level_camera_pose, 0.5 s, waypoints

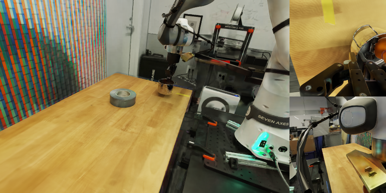R 187 344 979, -1 100 0, -48 -1 -88, 5. Camera 435, 5 43 90, 99 -10 0
R547586495499600500452499412005

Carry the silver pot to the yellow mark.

R547587494500600500452500412000
